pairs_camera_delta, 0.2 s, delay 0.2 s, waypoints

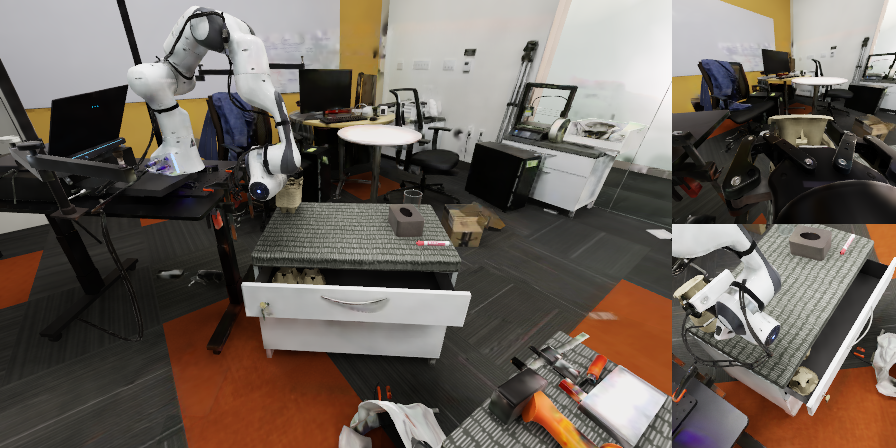R -206 -242 1286, 14 -39 91, 99 12 -10, 88. Camera 598, 0 -88 -47

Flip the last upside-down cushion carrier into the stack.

position x=-1 y=+22 z=-4 rotation rx=-2.4 ry=-1.0 rz=-0.2 grip=-1
